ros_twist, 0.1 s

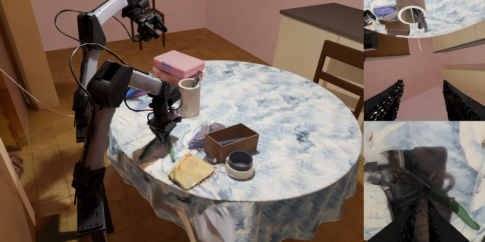R 302 10 27, 4 3 -100, 60 -80 0, 18. L 388 340 359, 63 -65 -42, 75 64 16, 60. Camera 103 -906 770, 24 79 -57, 96 -29 0

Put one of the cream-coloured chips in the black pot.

right_twist: {linear: {x: 0.004, y: 0.001, z: 0.010}, angular: {x: 0.00, y: 0.00, z: 0.00}}
right_gripper: {position: 0.017}
left_twist: {linear: {x: 0.000, y: 0.000, z: 0.000}, angular: {x: 0.00, y: 0.00, z: 0.00}}
left_gripper: {position: 0.059}
